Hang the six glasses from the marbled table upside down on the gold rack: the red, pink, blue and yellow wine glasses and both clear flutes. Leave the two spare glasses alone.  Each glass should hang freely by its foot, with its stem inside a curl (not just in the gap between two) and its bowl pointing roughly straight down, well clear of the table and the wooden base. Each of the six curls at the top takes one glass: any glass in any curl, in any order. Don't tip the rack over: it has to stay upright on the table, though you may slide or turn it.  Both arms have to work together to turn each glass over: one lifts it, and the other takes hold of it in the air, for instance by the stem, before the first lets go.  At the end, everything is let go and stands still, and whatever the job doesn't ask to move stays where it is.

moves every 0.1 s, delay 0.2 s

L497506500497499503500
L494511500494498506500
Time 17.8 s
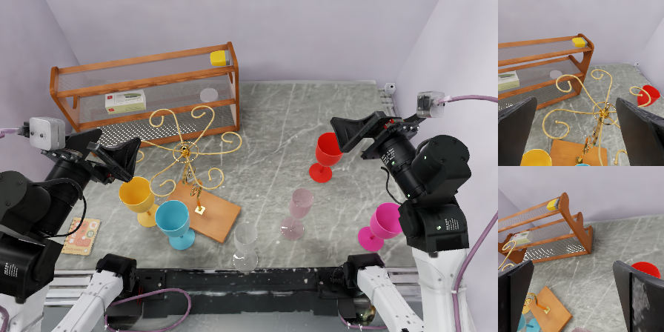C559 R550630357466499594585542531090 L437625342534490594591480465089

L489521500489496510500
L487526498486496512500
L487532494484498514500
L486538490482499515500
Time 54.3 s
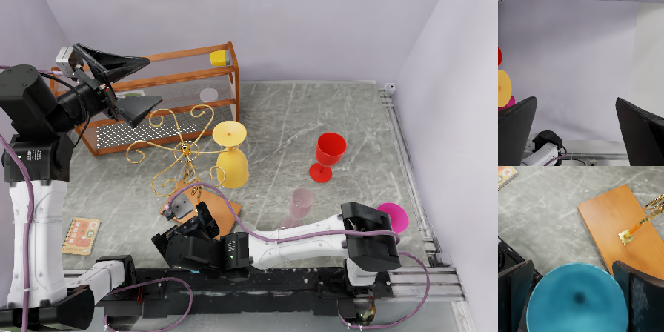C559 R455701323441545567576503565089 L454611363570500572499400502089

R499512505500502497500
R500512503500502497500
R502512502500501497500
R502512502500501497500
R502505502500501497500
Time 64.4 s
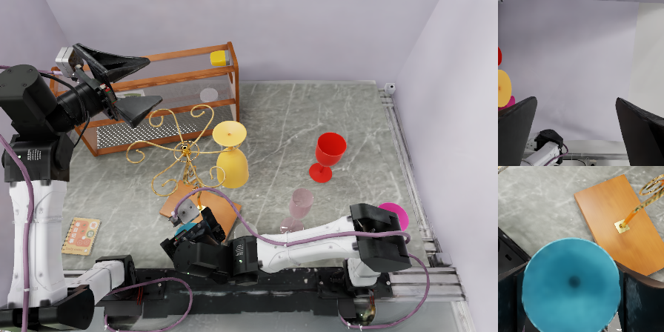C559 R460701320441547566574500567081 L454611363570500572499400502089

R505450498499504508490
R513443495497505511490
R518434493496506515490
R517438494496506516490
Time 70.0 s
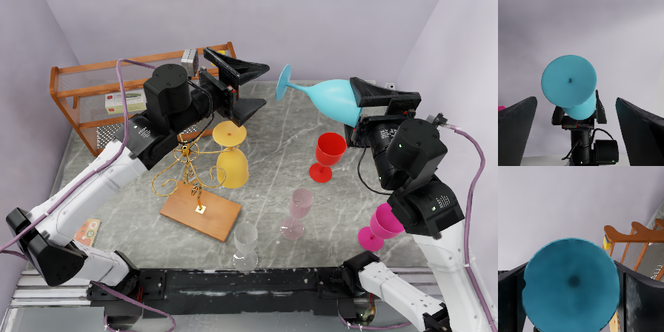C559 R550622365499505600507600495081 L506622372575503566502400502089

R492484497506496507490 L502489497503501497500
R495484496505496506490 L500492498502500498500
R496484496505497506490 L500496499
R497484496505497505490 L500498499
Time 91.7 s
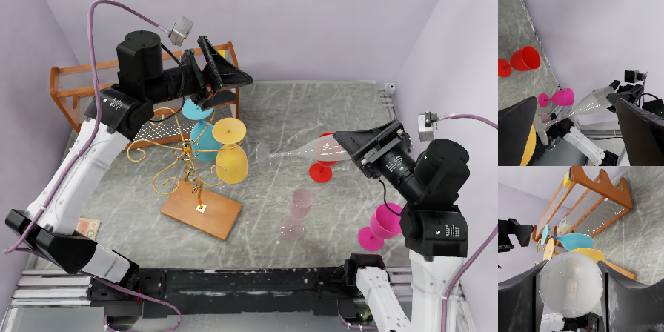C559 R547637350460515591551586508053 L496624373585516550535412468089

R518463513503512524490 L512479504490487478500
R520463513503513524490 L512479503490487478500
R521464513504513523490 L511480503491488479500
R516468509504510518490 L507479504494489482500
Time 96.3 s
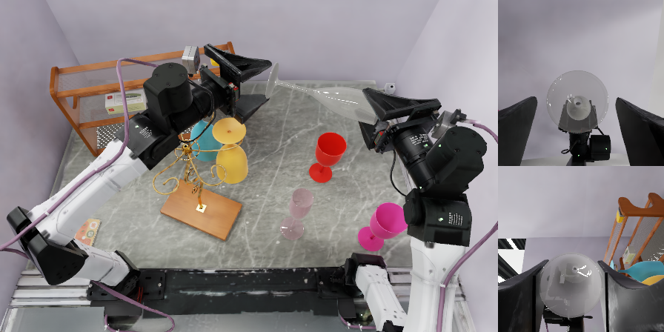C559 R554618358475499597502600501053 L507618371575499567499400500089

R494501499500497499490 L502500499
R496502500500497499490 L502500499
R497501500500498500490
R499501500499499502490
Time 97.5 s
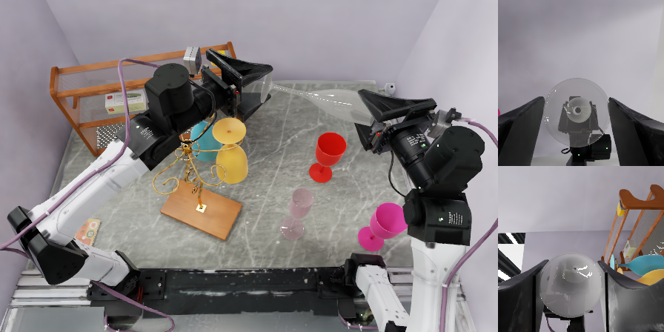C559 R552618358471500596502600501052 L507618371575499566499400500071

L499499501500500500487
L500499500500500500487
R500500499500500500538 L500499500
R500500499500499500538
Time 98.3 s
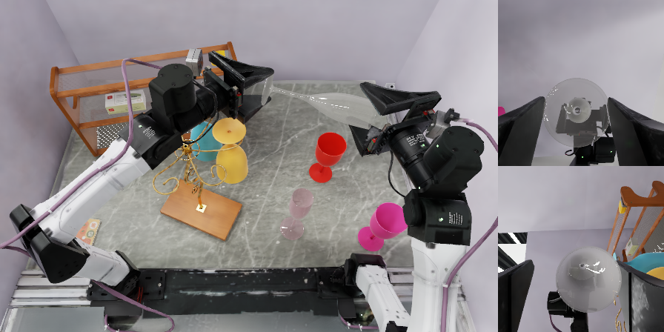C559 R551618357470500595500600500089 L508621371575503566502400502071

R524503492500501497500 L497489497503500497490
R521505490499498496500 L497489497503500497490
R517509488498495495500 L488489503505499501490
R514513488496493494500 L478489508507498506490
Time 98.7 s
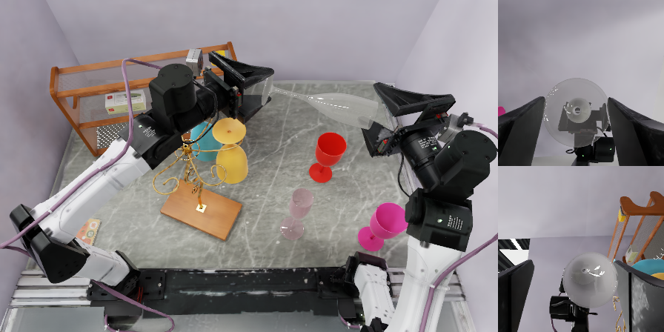C559 R558617357476499597500600501089 L508621371575503566502400502071

R508522489494493490500 L469494516509496512490
R503531491491493487500 L462498523509494517490
R498529493492494488500 L471503516506496515490
R498533492491496485500 L473512516505497518490
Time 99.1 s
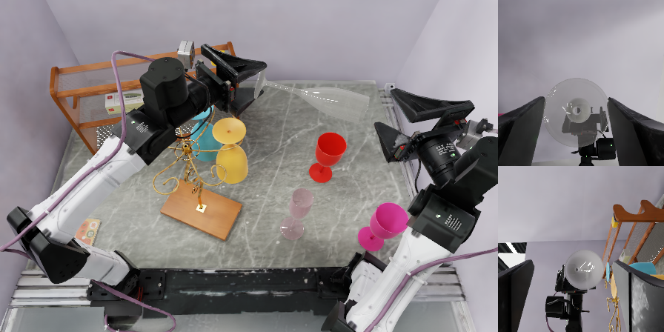C559 R565620354477502597504600499089 L503619375572501569506400495071

R502537492490499483500 L474519518504497520490
R503533493491500484500 L479519516503498518490
R503537493490500483500 L474519522504496520490
R504541492488501482500 L474522524504496522490
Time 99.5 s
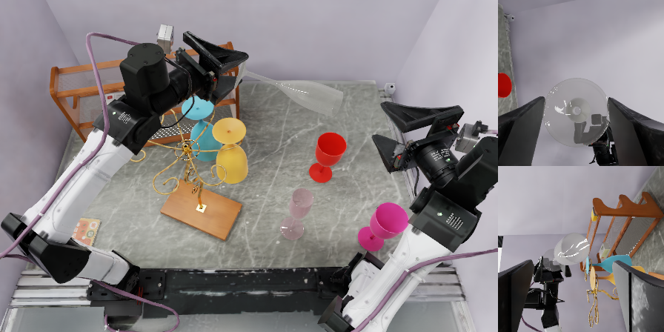C559 R564627352474511596516598493089 L493618381568505574520403488071

R505535494490501485500 L481522519502497519490
R506537491489501483500 L476524523502496520490
R506539489488501481500 L474524523503495522490
R505533490490500484500 L478520519502496518490
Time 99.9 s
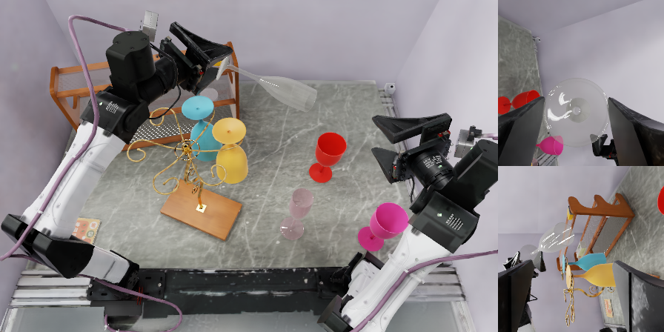C559 R564635351477521595528595486089 L484620388562510578536408483071

R506534488488500483500 L473520523502495520490
R506535485488500482500 L471522523502494521490
R505530487489500484500 L475518520502495518490
R507534484488499483500 L471521522502494520490
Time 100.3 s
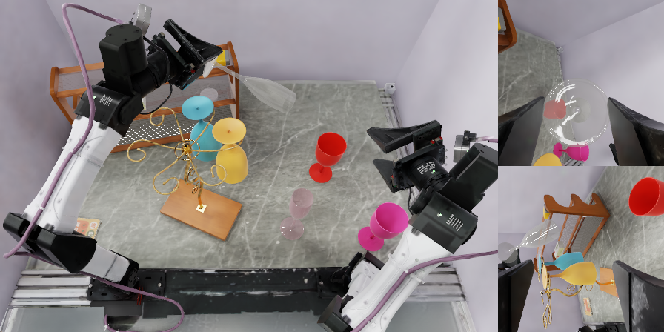C559 R566643349481532593541589478089 L477623393556515581551417479071

R507536482486498481500 L469522522502494522490
R509540478484498479500 L464521522503494525490
R510542475483498478500 L460522522503493527490
R512542472483497477500 L459523517503494528490
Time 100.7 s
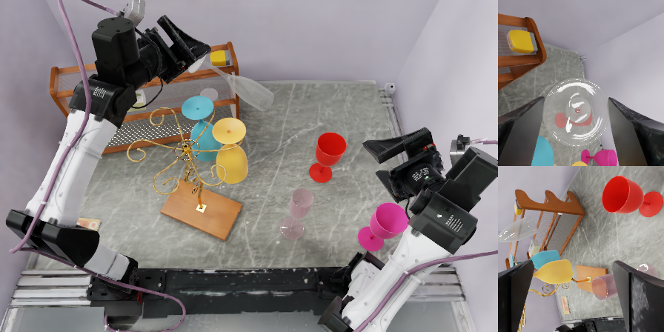C559 R567650346486542590553580470089 L469625399550518585565428477071

R512543471482496477500 L460522512502495528490
R513544470481496478500 L460522506501496528490
R515546469480496479500 L461521501499497528490
R516546467479496480500 L462520494498498527490
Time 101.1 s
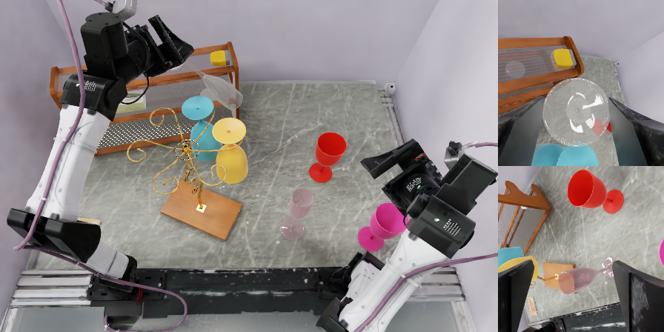C559 R570659340495554584568564463089 L458628403540523589581446478071

R517546466478496480500 L463519487497499526490
R517544466478495480500 L465519478495500525490
R516544465478494480500 L466517469494500525490
R517543466479494480500 L470516459493501524490
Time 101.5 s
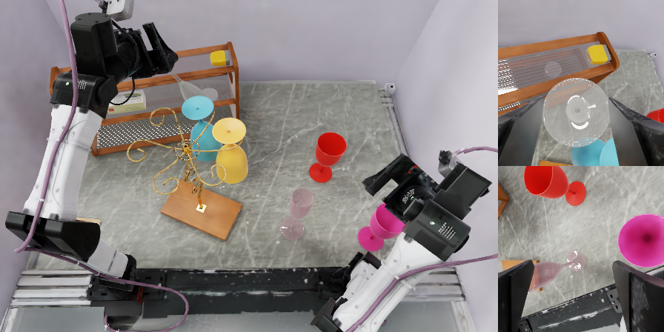C559 R575670332507567574580541456089 L446633403531532590593470479071

R517542466479494481500 L472518454491502523490
R513534472482495486500 L479518462491502518490
R512530476484496488500 L482523464489501516490
R511527480486496490500 L486526469488501514490
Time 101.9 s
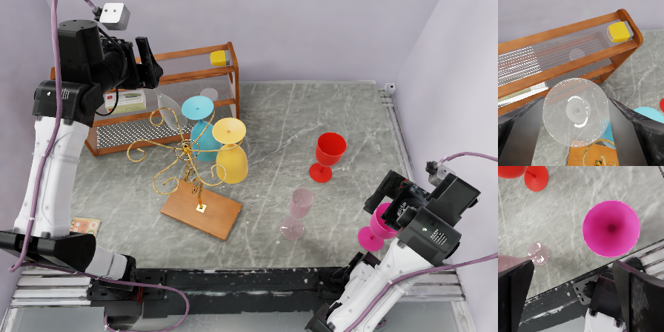C559 R579678326516574566586522455089 L440633393527537589596486477071

R510526481487496491500 L488527470488501513490
R509523484488496492500 L490525472488501511490
R507517488491497494500 L492522478490501509490
R507515492492497496500 L493522482490500508490
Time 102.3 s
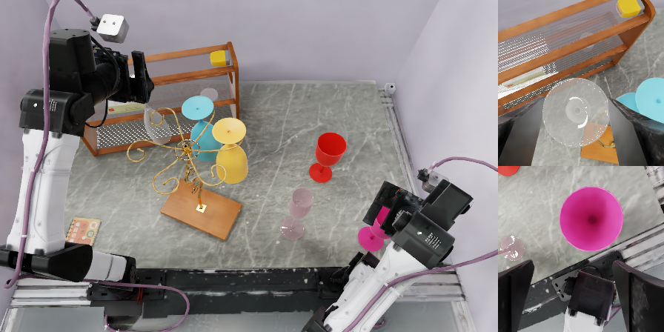C559 R582685322521578559589510455089 L436635385523543587597496476071

R506514495493496497500 L494522484491500507490
R505515496494496497500 L495521484491500506490
R505515497494496497500 L497520484491501506490
R505515497494496497500 L498518484492501505490
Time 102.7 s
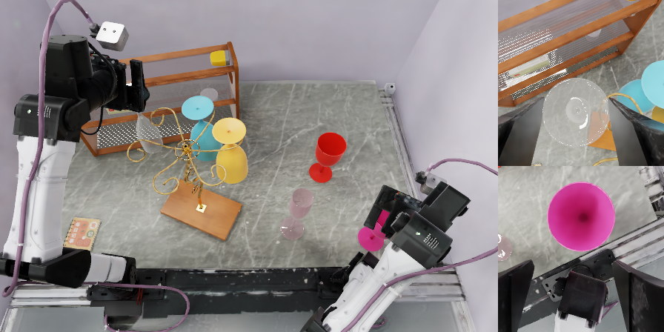C559 R584687321524579556589505455089 L435636381521547586597500476071

R504513497495496497500 L498519485491501505490
R504513496495497498500 L498518486492501505490
R503511496495497498500 L498518488492501505490
R502509495495497499500 L499517491492501504490
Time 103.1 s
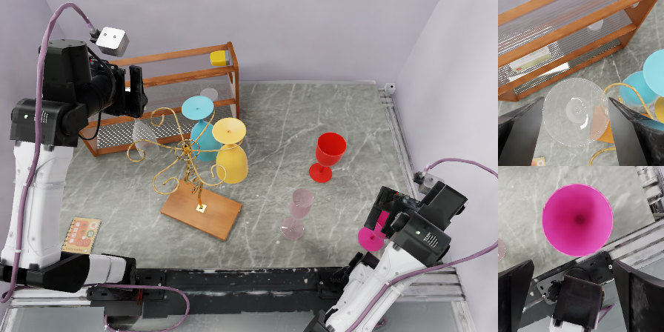C559 R585690322525580555590502457089 L434637378520549585597503475071

R501508495495497499500 L499517493493501503490
R501508495495498499500 L500517494493500503490
R500508495495498500500 L500516495493500503490
R500508495496498500500 L499515495493500502490
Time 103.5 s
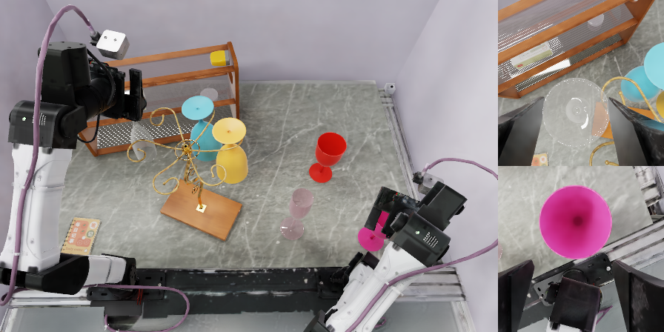C559 R586690322525579555590501457089 L434637376520550584597504474071

R499507495496499500500 L499514496494500502490
R499505496497498501500 L499511498495500501490
R499503496 L499508500497500501490
R498502497 L500503501
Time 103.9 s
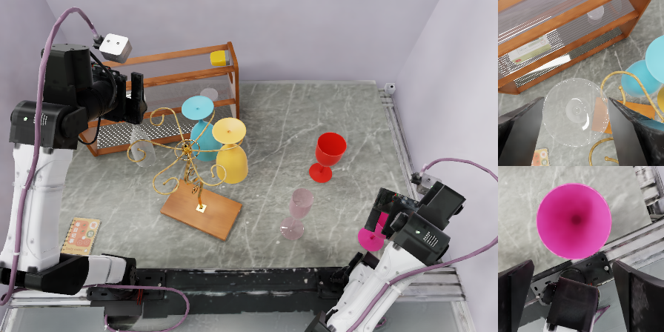C559 R586691321525581554591499459089 L434640375520554582596505474071

R496502499 L500501502
R495502500 L500500502
R496501501 L500500502
R497501501
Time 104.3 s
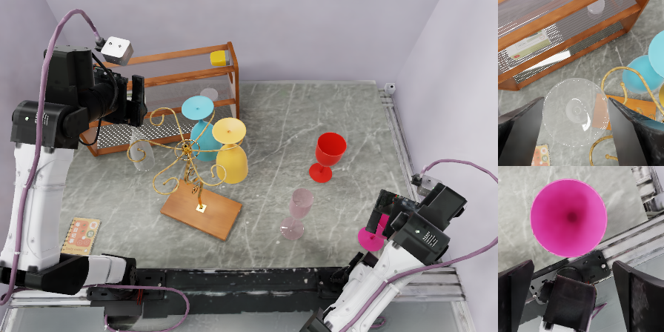C559 R587692320526581552591498458089 L433641375519555581596505474071

R498500501
hold
hold
hold
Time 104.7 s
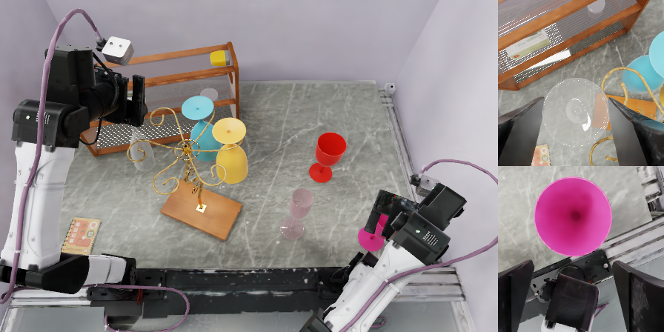C559 R586692320524582553591500459089 L433641375519555581596505474071

hold
R502504504 L507500496500502499490
R503507507499499501500 L514501491499505499490
R504510509 L520501488499507498490
R508507510 L523501484499509498490
R510505511502502498500 L523501482499509497490
R512504511502503497500 L523499480499509497490
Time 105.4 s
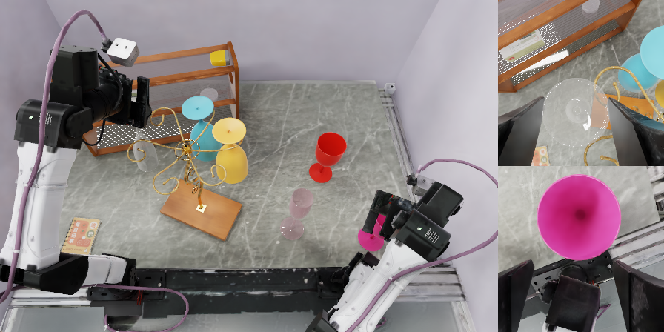C559 R585695321519584551593502462089 L437642374523556580595505470071

R512504511502502497500 L524498481499510497490
R512505511502502497500 L525497482499510496490
R511504510502502497500 L526496486499510496490
R510504510502501496500 L527493489500510496490
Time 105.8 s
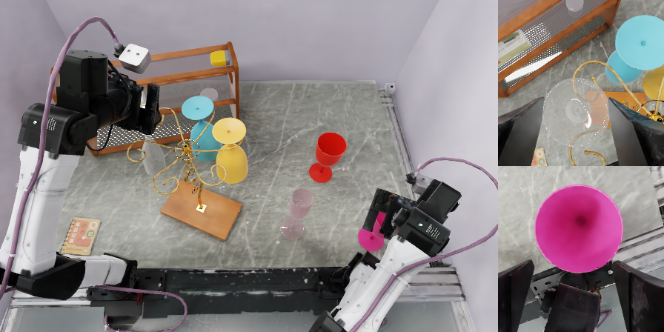C559 R586697323518584551593503462089 L443642371529556578592505462071

R510503510502501496500 L528491494501509495490
R510504511502501496500 L528489500501508495490
R510504510502501497500 L526489507502506495490
R510504510502501497500 L524487512502505495490
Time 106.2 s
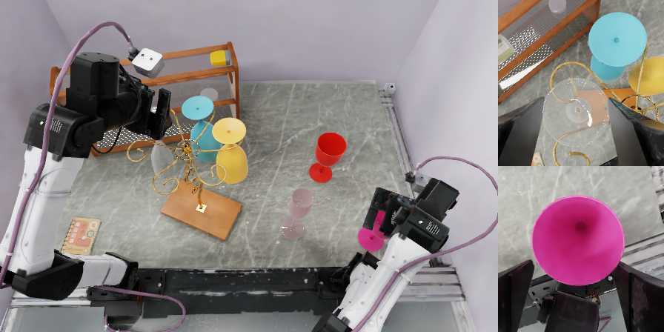C559 R587700325518584552593503464089 L450642369536556574588504453071

R510503510502501496500 L518488516503502495490
R509503510502501496500 L513485519503500494490
R509502510503500496500 L507485521504498494490
R509502509502501496500 L503484523504496495490
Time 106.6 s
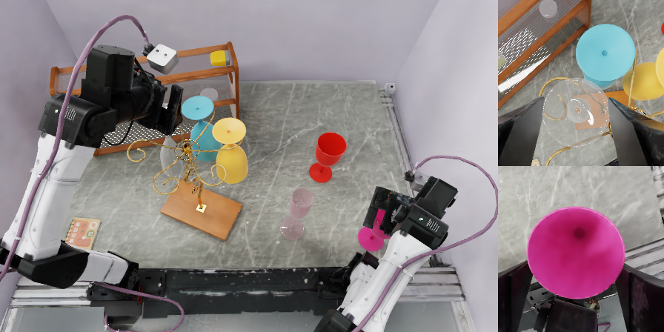C559 R588702328517584552594503465089 L455643373539558572586504450071

R509502509502501497500 L498486523504495495490
R509502509502501497500 L493487523504494495490
R508502509502501497500 L488490519504493495490
R508502509502501497500 L486490516504493494490
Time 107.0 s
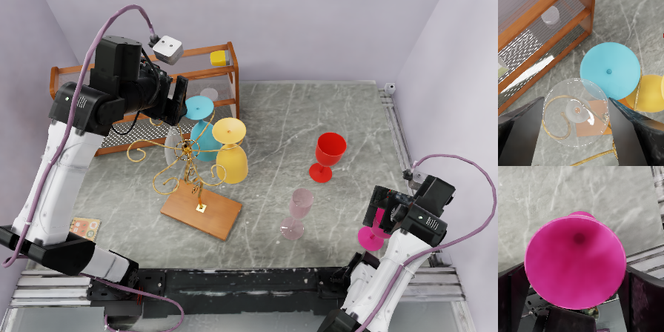C559 R589703329516584552594503466089 L456643379538558573587504451071

R507501508503500497500 L485488508505494493490
R507501508503501497500 L483489501505494492490
R507498506503500496500 L486490491505496492490
R506494505503499494500 L488487484507497492490
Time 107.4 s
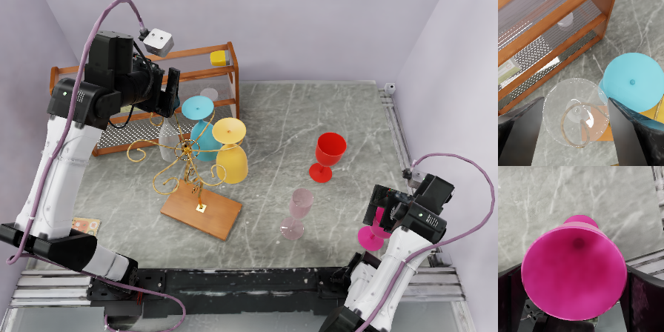C559 R589705330516584552594503466089 L451643383533556576591503458071

R506493504503499495500 L497486482507500493490
R506494504503499495500 L506489482506503493490
R507494503503500495500 L510498488504503494490
R506494503503500495500 L510506495503503494490
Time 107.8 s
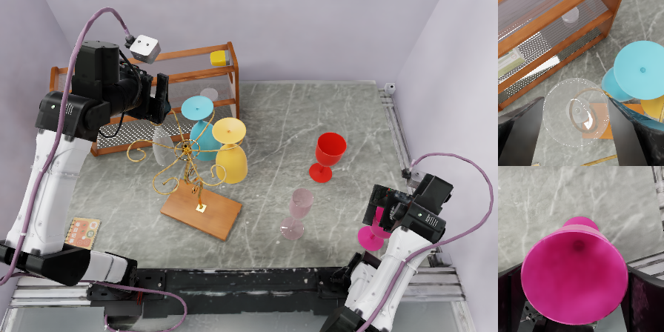C559 R589705331516584552594503467089 L446643379532554578592502461071

R506494504503500495500 L509507498502502495490
R506494504503500495500 L508502499503502495490
R506495503502500496500 L506497500504501496490
R505496502501500497500 L505496499504501496490
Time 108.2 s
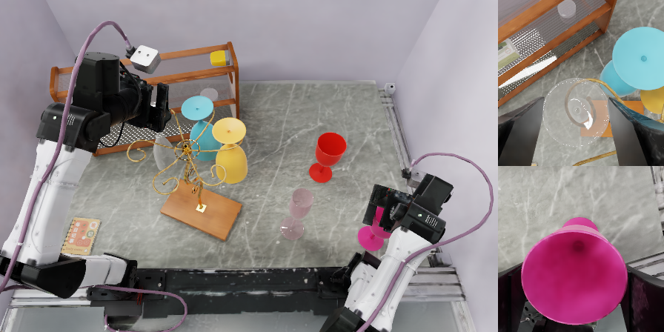C559 R590705331517583553595502467089 L446648377533554577592502460071

R503497501 L504497498504501497490
R502498500 L503499498503501498490
R501498500 L502500498503501498490
R501498500 L502500498
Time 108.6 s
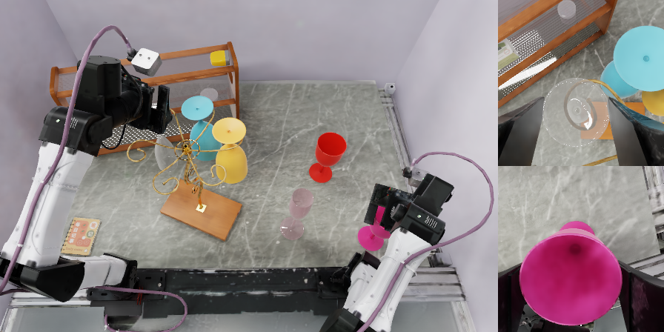C559 R591704332519582554595500467089 L446649377533553578592502460071

R500498501 L502500498
R500498501 L502500498
R500498501 L502500498
R500498501 L502500498
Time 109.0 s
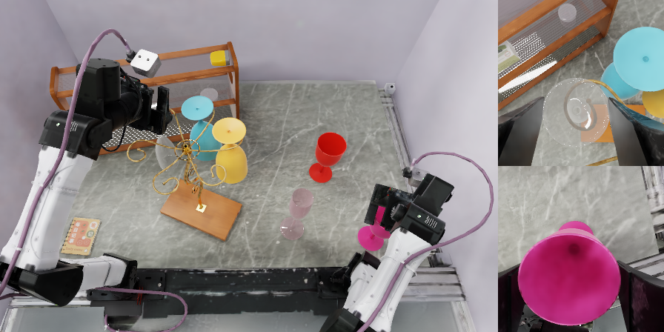C559 R591704332519582554595499468089 L446649377533551579592502460071

L502500498
L502500498
L502501498
L502501498
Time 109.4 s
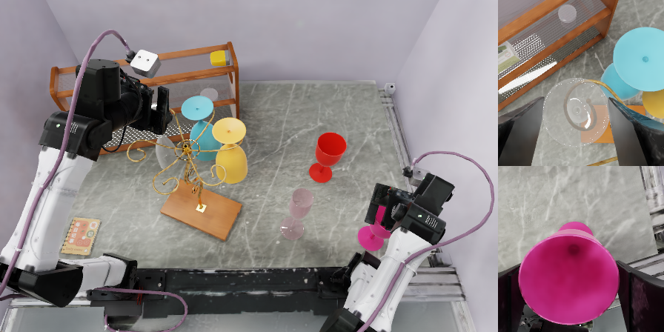C559 R591704332519582554595499467089 L446649377534551579592502460071

L501500499
L501501499
hold
hold
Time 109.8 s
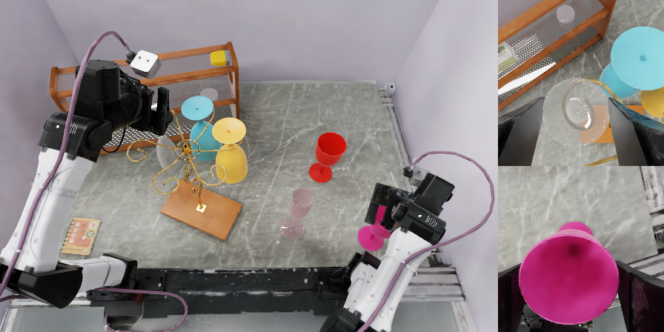C559 R591704332519582554595499467089 L447649377535550579591501459071

hold
R500500500500500500491 L500501500499499500514
R500500500500500500491 L500501500499499500512
R500500500500500500480 L500501500499499500510
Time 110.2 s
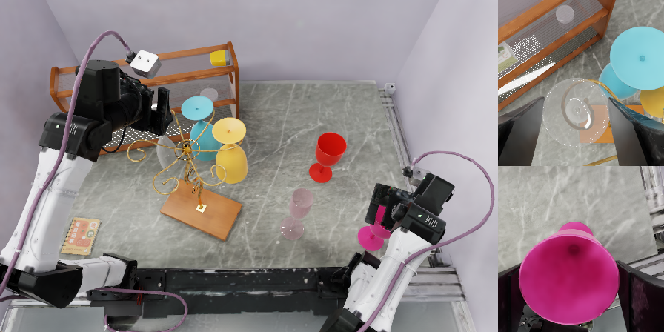C559 R591704332519582554595499468088 L447649377535550579591501459071

R500500500500500500486
R498486500501500501486 L501491499
R497472499501501502487 L502480499498500500500
R489457504503501507490 L508467498498499495500
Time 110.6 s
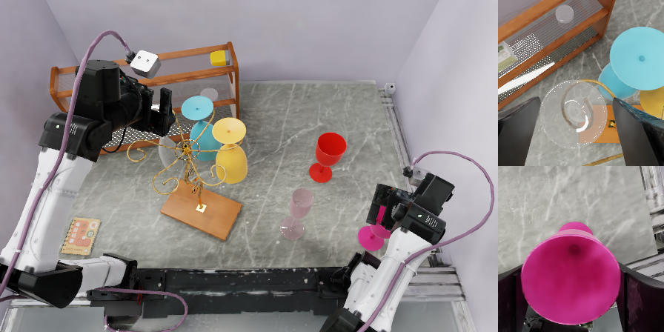C559 R591704332519582554595499468082 L447649377535550579591501459082

R481451508505502512490 L513459498498498489500
R471458510507503519490 L520465494497498484500
R465465512508503523490 L525472494496499480500
R468478508506503522490 L522482495496499482500
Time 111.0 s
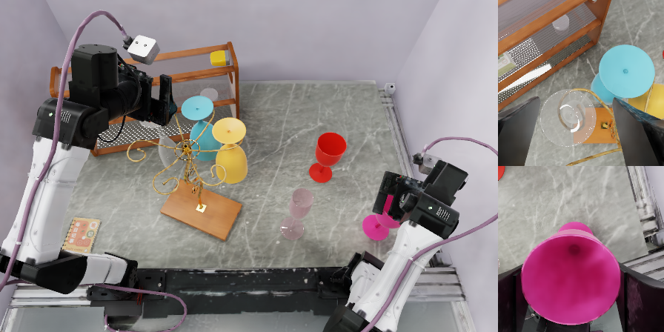C559 R590687335517578560594504467082 L450638377538548579591494460082

R467478510507503523490 L524484496495499481508
R467475513508504524490 L527482497495499479508
R472478512507503520490 L524482498497500482506
R472473515509503521490 L525483499497500481500
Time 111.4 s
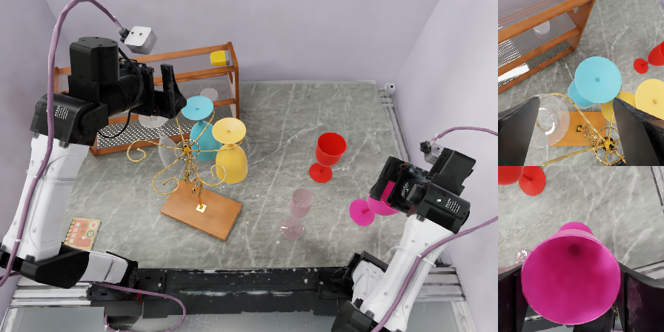C559 R583680339507576565592521466082 L456635376544546577590479462086

R472471516510503522490 L526483500497499479500
R476475514509503519490 L523484502498499482500
R474471516511502521490 L526484501497499480500
R473467518512503522490 L528485501496499479500
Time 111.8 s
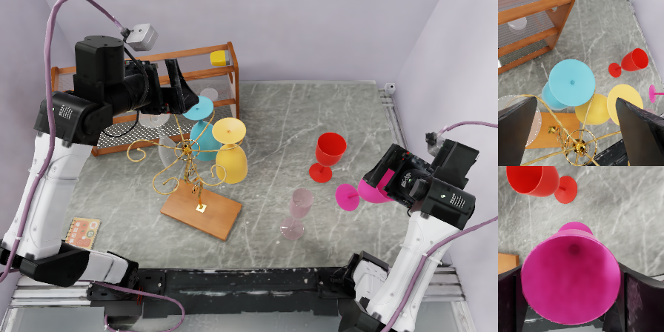C559 R577672343497571571586538465082 L463633374550543575585462465089

R478471516511502518490 L523487501497500482500
R477467518511502520490 L525484500497500480500
R477466518511502522490 L525479499497499478500
R475460520512502525490 L530477498496499475500
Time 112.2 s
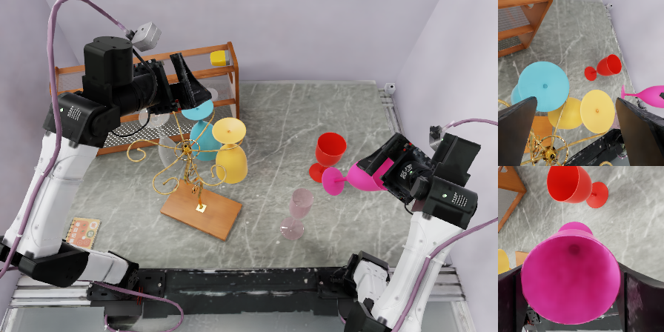C559 R570664347488562577576556467082 L470632374557539573578445469089

R473456522514501526490 L532474497496500473500
R474453521514501527490 L531473498495499472500
R475452521515501527490 L530472498495499472500
R477449520515501528490 L530471498495499471500
